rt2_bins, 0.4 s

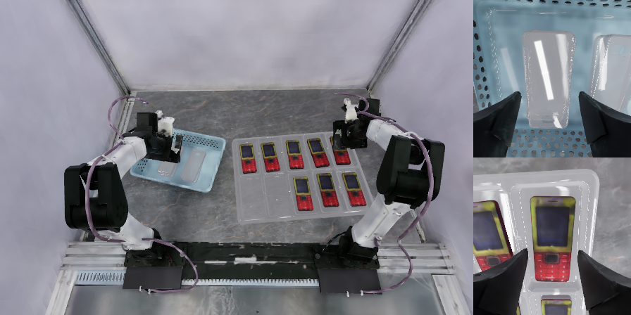R 406 -372 44, 46 2 -89, 3 -100 -1, 63. L 347 309 60, 47 -9 -88, -19 -98 0, 79. Camera -111 18 857, 50 3 -87, 1 -100 -3

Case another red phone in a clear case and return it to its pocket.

0 128 128 125 129 127 128 72 128 128 125 128 128 128 27
